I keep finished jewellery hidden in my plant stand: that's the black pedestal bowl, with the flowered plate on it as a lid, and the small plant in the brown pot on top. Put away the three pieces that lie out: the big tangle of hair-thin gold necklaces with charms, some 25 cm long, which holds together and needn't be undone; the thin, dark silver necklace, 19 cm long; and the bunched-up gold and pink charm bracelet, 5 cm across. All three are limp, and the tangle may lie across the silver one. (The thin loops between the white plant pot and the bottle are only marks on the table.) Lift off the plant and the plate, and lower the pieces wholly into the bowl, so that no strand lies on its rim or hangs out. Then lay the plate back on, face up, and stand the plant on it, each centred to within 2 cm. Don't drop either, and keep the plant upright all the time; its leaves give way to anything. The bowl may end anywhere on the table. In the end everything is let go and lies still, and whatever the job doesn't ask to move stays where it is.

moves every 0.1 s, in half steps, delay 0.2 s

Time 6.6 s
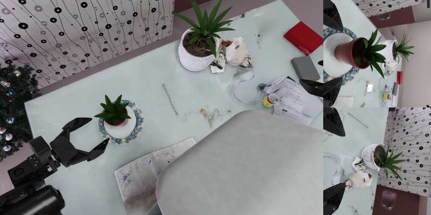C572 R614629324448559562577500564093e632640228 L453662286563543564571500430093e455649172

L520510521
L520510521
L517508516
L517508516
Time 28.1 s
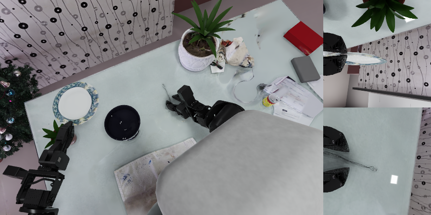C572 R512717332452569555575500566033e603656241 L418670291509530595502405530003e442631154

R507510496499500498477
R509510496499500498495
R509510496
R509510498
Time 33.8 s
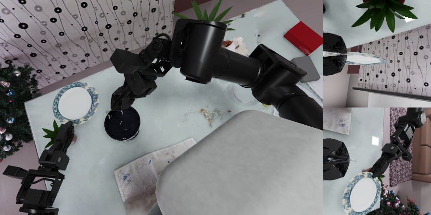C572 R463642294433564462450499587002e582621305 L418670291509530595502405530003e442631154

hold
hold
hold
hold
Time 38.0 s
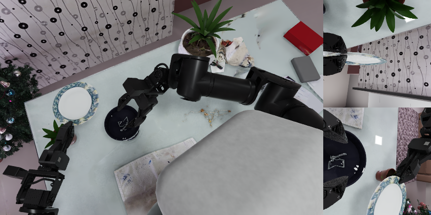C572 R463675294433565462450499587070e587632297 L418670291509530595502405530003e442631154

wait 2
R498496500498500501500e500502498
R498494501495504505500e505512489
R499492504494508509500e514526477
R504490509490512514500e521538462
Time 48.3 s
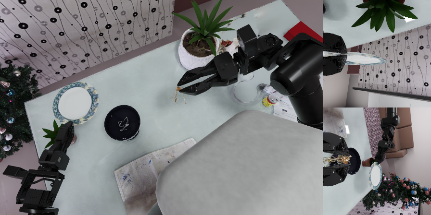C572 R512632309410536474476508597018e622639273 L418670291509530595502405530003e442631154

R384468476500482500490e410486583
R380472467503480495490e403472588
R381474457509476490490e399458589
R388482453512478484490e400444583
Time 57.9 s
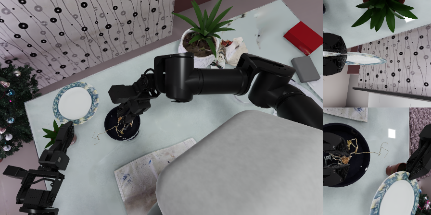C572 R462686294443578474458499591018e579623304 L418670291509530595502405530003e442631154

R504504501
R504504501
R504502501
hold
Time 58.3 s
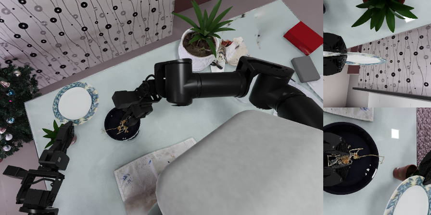C572 R463688294444579474458499591018e580624303 L418670291509530595502405530003e442631154

hold
hold
hold
hold
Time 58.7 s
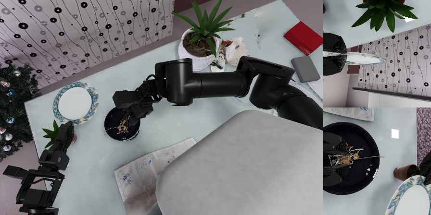C572 R463688294444579474458500591018e580624303 L418670291509530595502405530003e442631154

R500500500500500500521
R500500500500500500521
R500500500500500500519
R500500500500500500508
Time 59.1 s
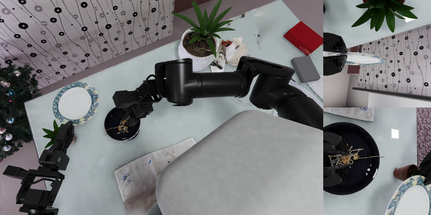C572 R463688294444578474458500591030e580624303 L418670291509530595502405530003e442631154

R500490500500500500505
R500478500
R500470502502498500510
R501468502502498500509
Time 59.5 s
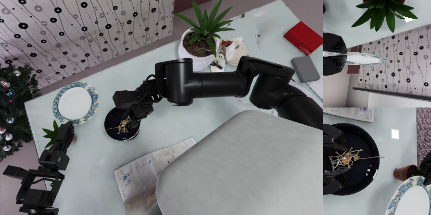C572 R463686293444579474458500591039e580623304 L418670291509530595502405530003e442631154

R506468501500500500507
R506468501
R504472501
R508474500502500500511
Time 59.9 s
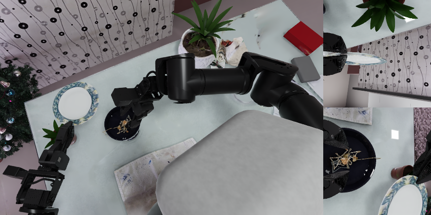C572 R464680293444579474458500591048e581621305 L418670291509530595502405530003e442631154

R512474501502500500511
R514472501500500500508
R516472500
R516472500
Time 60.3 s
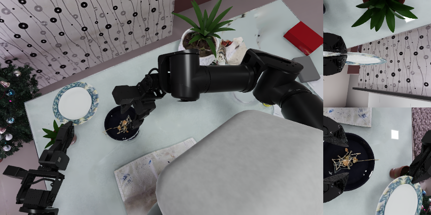C572 R466676293444579474458500591058e582620306 L418670291509530595502405530003e442631154

R508482500
R508484502501500502505
R513482499500500500505
R510486500
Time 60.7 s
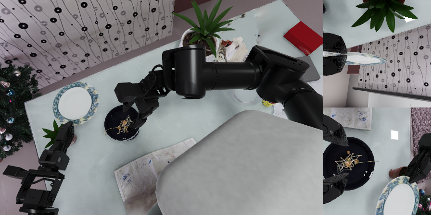C572 R469672293444579474458500591059e584619307 L418670291509530595502405530003e442631154

R502492500
hold
hold
hold
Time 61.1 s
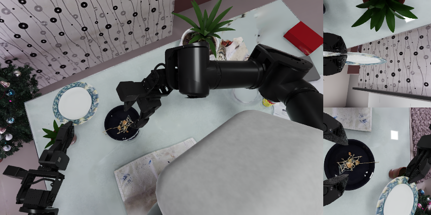C572 R470670293444579474458500591062e585618307 L418670291509530595502405530003e442631154

hold
hold
hold
hold
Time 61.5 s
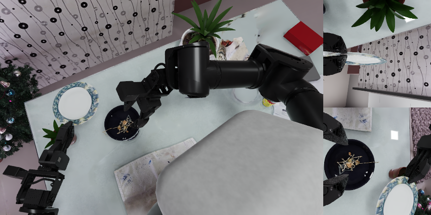C572 R470670293444579474458500591062e585618307 L418670291509530595502405530003e442631154

hold
hold
hold
hold
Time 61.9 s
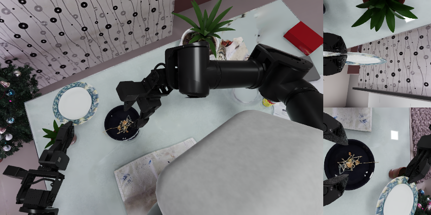C572 R470670293444579474458500591062e585618307 L418670291509530595502405530003e442631154

hold
hold
hold
hold
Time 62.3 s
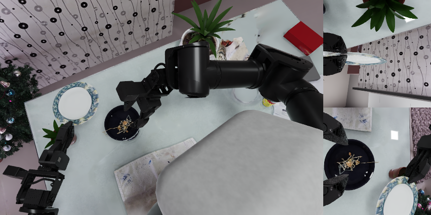C572 R470670293444579474458500591062e585618307 L418670291509530595502405530003e442631154

hold
hold
hold
hold
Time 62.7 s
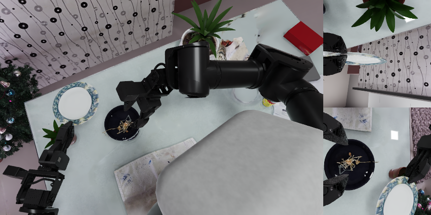C572 R470670293444579474458500591062e585618307 L418670291509530595502405530003e442631154

hold
hold
hold
hold
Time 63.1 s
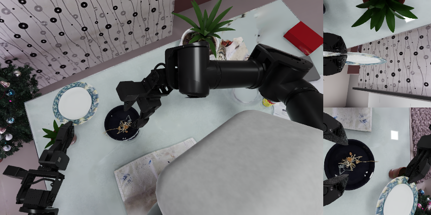C572 R470670293444579474458500591062e585618307 L418670291509530595502405530003e442631154

hold
hold
hold
hold
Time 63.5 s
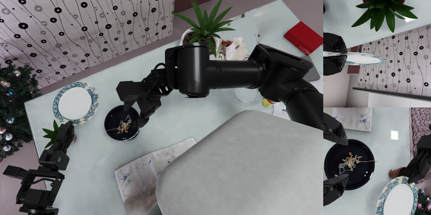C572 R470670293444579474458500591062e585618307 L418670291509530595502405530003e442631154

hold
hold
R491508496500498500494
R483516494500498500494
R485514494502498500495
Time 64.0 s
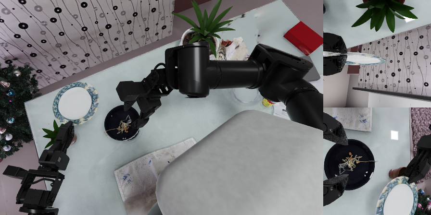C572 R470670293444579474458500591061e585618307 L418670291509530595502405530003e442631154

R485516494500498500486
R481520493500498500488
R480524491500498500491
R480522489
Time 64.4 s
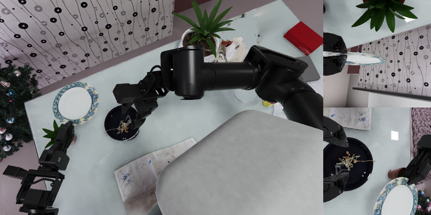C572 R467673292444579474457500590049e582619306 L418670291509530595502405530003e442631154

R480522491500498500487
R478522491500496500488
R480524491500498500491
R481522491
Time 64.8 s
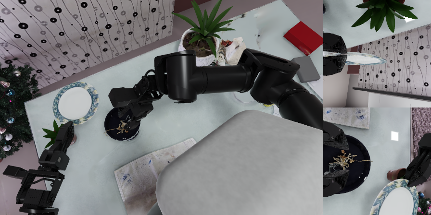C572 R463677290445579473455500589037e579620305 L418670291509530595502405530003e442631154

R480522491500498500488
R478522489500496500489
R480522489500496500491
R481520491
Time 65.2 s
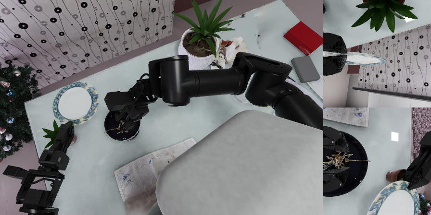C572 R459681289445579472454500589027e575622304 L418670291509530595502405530003e442631154

R481522491
R480522491
R481520491
R483518492
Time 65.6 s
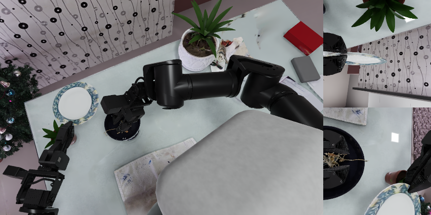C572 R455685287445579471453500588024e572623303 L418670291509530595502405530003e442631154

R485516492
R485516492e486496499
R491510496500500500477e489494502
R498504500500500498477
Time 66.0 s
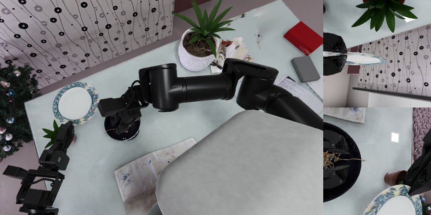C572 R452688286445578471453500588024e569623302 L418670291509530595502405530003e442631154

R498500500500500500485
hold
hold
hold
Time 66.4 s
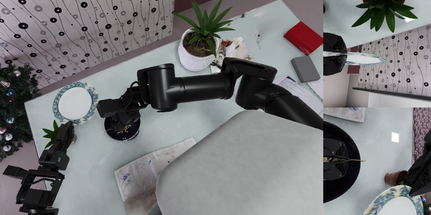C572 R452688286445579471453500588002e568623302 L418670291509530595502405530003e442631154

R502490500
R505478503
R505478505
R508480510
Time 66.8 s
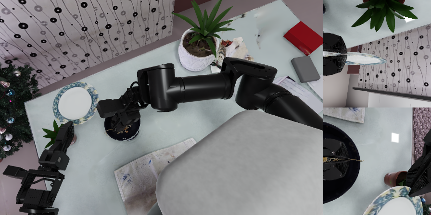C572 R452686286446579471453500588002e569622303 L418670291509530595502405530003e442631154

R512478509
R513472513
R512470511
R514472511
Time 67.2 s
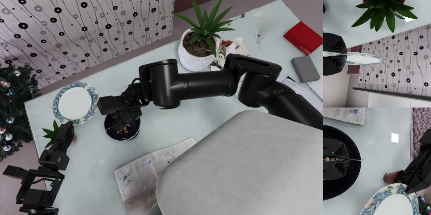C572 R454682287445579471453500588002e570620304 L418670291509530595502405530003e442631154

R514472511
R510478511
R510478511
R512476511
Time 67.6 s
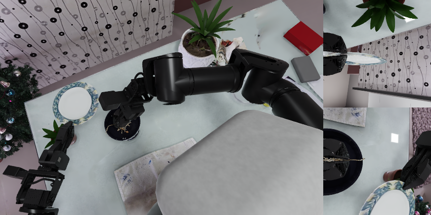C572 R457678289445579471453500588002e573618306 L418670291509530595502405530003e442631154

R513474513e513476513
R514472511e515476514
R515474514
R516474512
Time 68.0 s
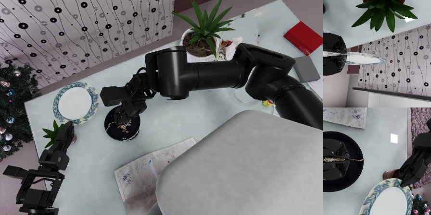C572 R459673291445579471453500588002e575615308 L418670291509530595502405530003e442631154

R515472514
R512478511
R510478511
R512476509
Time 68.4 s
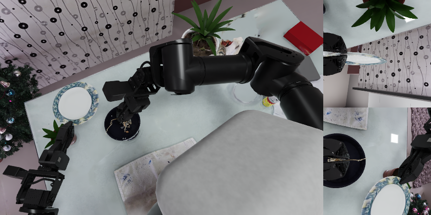C572 R462669293445579471453500588002e578612309 L418670291509530595502405530003e442631154

R513472513
R515472514
R516472512
R514472511
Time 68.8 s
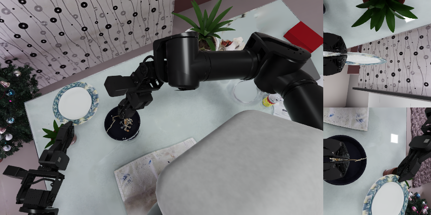C572 R465664294446579471453500588002e580610310 L418670291509530595502405530003e442631154

R510478509
R510478511
R514476511
R510480511
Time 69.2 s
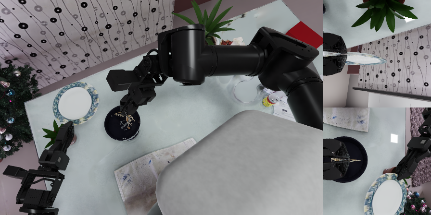C572 R467660296446579471453500588002e582608311 L418670291509530595502405530003e442631154

R505490505
hold
hold
hold
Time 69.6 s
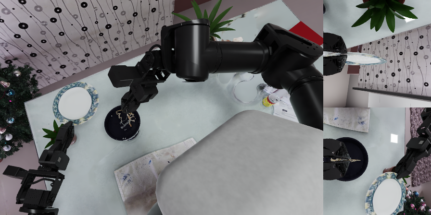C572 R468658297445579471453500588002e583607312 L418670291509530595502405530003e442631154

hold
hold
hold
hold
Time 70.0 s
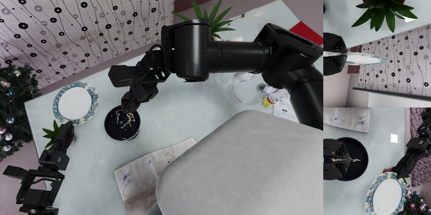C572 R468657297445579471453500588002e583607312 L418670291509530595502405530003e442631154

hold
hold
hold
hold
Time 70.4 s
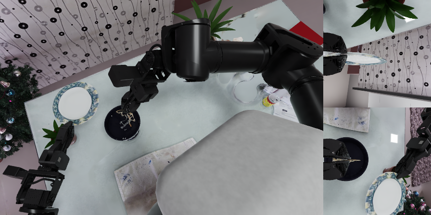C572 R468657297445579471453500588002e583607312 L418670291509530595502405530003e442631154

hold
hold
hold
hold
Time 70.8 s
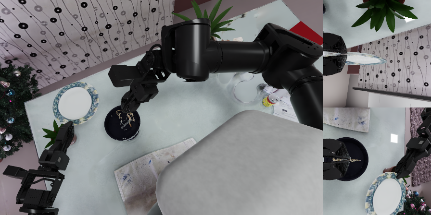C572 R468657297445579471453500588002e583607312 L418670291509530595502405530003e442631154

hold
hold
hold
hold
